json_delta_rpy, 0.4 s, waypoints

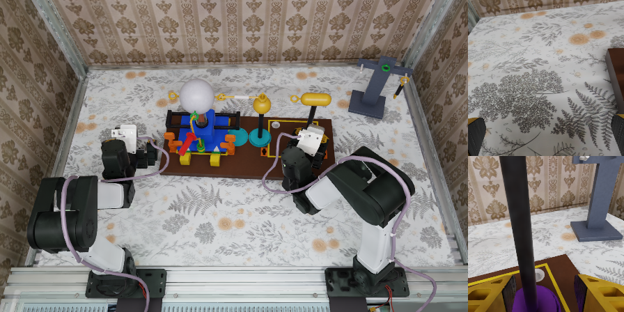R 383 -194 109, 92 -38 -13, -38 -92 0, 43. L 385 327 76, 90 9 -43, 5 -99 -10, 93. Camera -171 2 959, 50 3 -87, 0 -100 -3

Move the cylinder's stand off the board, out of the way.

{"right": {"position": {"x": 3.5, "y": 16.7, "z": -4.8}, "rotation": {"roll": 0.2, "pitch": 1.4, "yaw": 3.1}, "grip": 0.47}, "left": {"position": {"x": 0.2, "y": 0.0, "z": 0.3}}}
